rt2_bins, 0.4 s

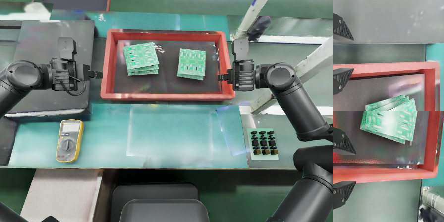R 597 -312 148, 47 -11 -87, 2 -99 14, 52. L 589 293 144, 45 1 -89, 2 -100 0, 53. Camera 165 7 869, 35 -5 -94, 0 -100 5

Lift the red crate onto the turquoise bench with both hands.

0 145 125 124 127 128 128 132 143 122 125 128 127 127 132
